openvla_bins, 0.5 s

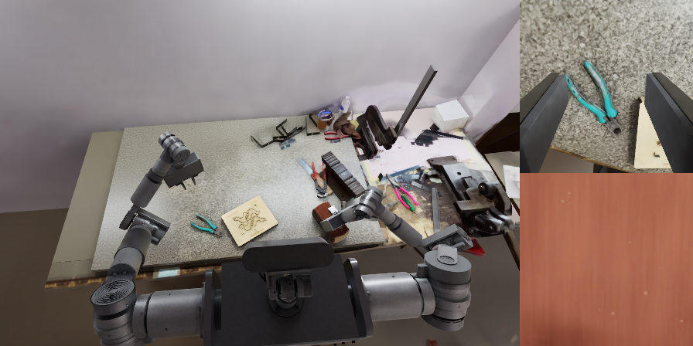R 310 208 1257, -14 26 96, 88 -42 24, 77. L -295 48 1201, 3 53 85, 85 -46 25, 37. Camera 1246, -2 -53 -85

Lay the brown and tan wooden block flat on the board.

118 119 116 126 123 116 114 128 128 128 128 128 128 113
